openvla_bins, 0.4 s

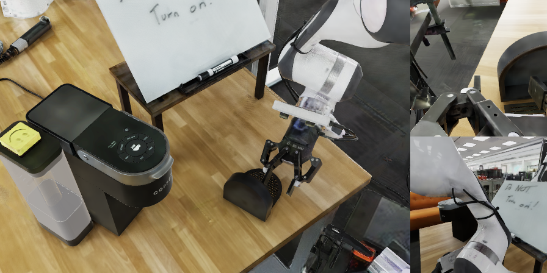R 167 117 1001, -45 88 -16, -80 -32 50, 60. Camera 923, 0 -64 -77

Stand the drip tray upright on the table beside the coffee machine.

128 136 131 128 128 128 173
